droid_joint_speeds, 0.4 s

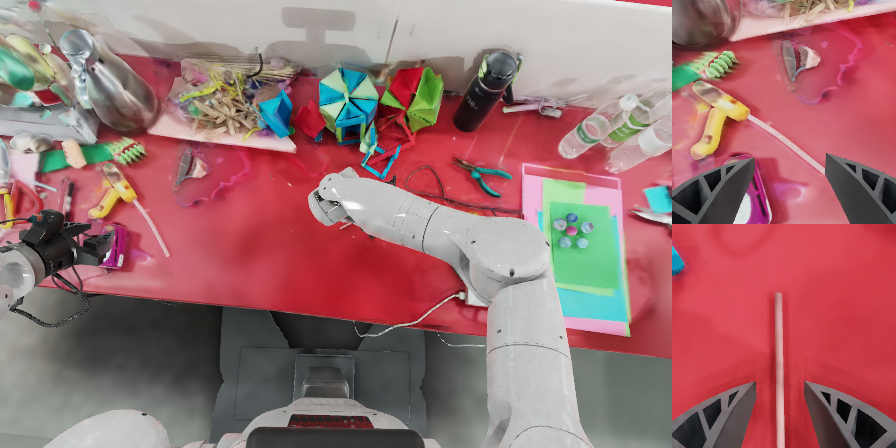R joints -24 -77 -16 -67 159 -36 -71, 444 -77 19, 17 -29 -94, -87 -50 0, 32. L joints 47 21 -11 -111 -80 16 -13, 336 460 193, 55 -15 -82, -27 -96 -1, 58. Camera 154 10 967, 27 -2 -96, 3 -100 3

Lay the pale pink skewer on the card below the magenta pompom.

[-0.02, -0.01, 0.00, 0.04, 0.00, 0.01, 0.02, 0.81, 0.00, 0.00, 0.00, 0.00, 0.00, 0.00, 0.00, 0.35]
